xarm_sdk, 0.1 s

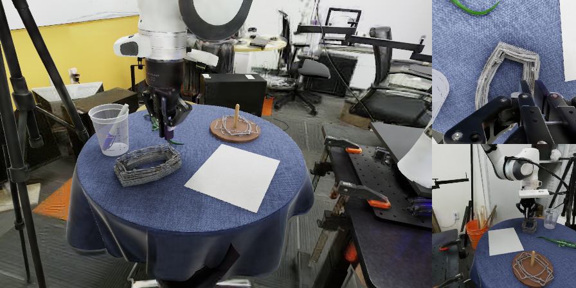R 611 81 97, 1 1 -100, -90 43 -1, 14. Camera 413 556 378, 15 -84 -52, -98 -21 6
arm.set_servo_cartesian([610.7, 81.4, 96.7, -179.5, 0.7, -115.4])
arm.set_gripper_position(131)

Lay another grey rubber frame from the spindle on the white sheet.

arm.set_servo_cartesian([571.1, 1.4, 127.9, -180.4, 1.7, -106.3])
